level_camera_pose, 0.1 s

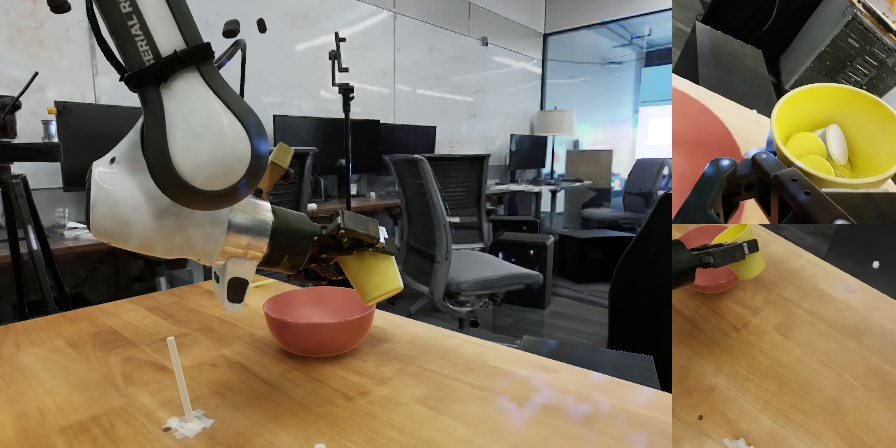R 49 136 597, 84 30 46, 54 -58 -61, 73. Camera 280, 0 14 99, 100 2 0
R512534399584530546554442439073

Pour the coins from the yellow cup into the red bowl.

R511532402583531547555437445033
